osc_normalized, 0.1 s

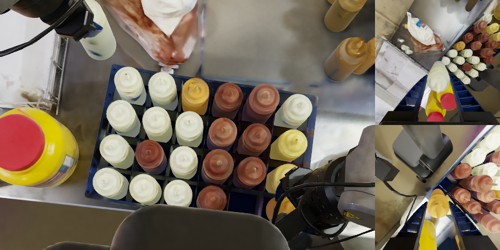R 169 -196 231, -15 19 -97, 75 66 1, 55. L 435 180 398, 16 -20 -97, -76 -65 1, 55. Camera 126 -13 1169, 19 2 -98, 10 -100 0

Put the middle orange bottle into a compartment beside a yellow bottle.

[0.000, -0.001, -0.102, 0.000, 0.000, 0.000, 0.20, 0.000, 0.000, 0.000, 0.000, 0.000, 0.000, 0.20]
